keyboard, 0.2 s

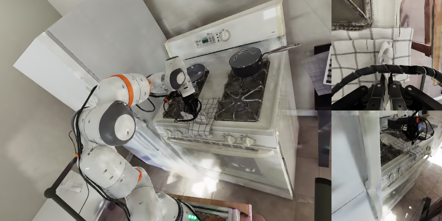R -220 671 684, -13 97 -22, -46 -26 -85, 7. Camera 735, -36 59 72, 85 53 0

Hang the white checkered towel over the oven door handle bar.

> r1 x7
